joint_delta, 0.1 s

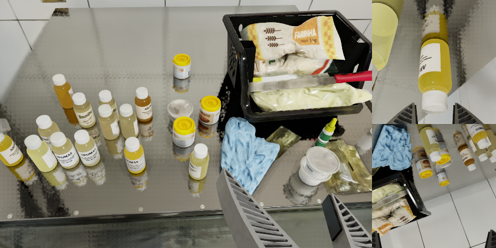R joints -128 -59 115 -166 -9 21 70, 363 -264 296, 92 1 -39, 11 95 30, 119. L joints -75 23 151 -122 1 23 -50, 623 222 105, 63 29 -72, -42 91 0, 41. Camera 246 -148 547, 65 -7 -75, -7 -100 4

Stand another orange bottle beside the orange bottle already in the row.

L510497501497501511503501
